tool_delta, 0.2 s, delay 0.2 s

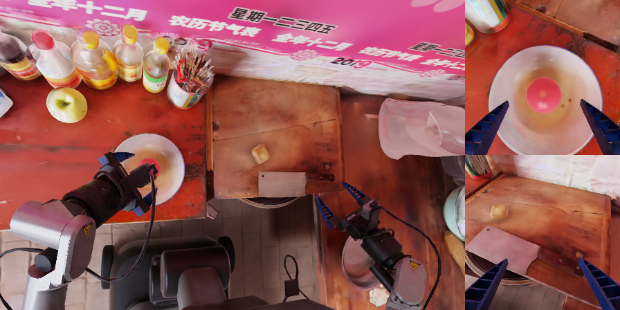R 611 768 -25, -34 56 75, 91 -1 42, 102. L 33 797 29, 54 76 37, 57 0 -82, 102. Camera 863, 34 94 10, 94 -34 0

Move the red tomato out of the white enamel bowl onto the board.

L500499506500499501495
